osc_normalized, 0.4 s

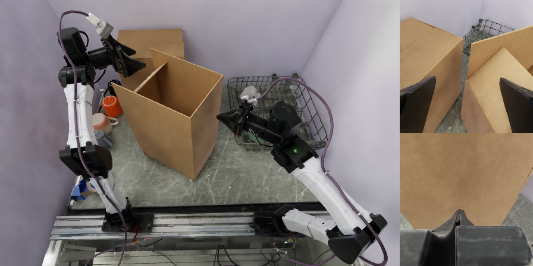R 255 -45 398, 51 86 -2, 86 -51 4, 0. L 461 247 459, 56 -83 -5, -83 -56 7, 91. Camera -178 9 956, 55 2 -83, 3 -100 0

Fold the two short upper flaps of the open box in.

[0.054, 0.108, -0.018, -0.007, 0.015, 0.015, 1.00, -0.049, -0.110, -0.157, 0.007, 0.130, 0.007, -1.00]
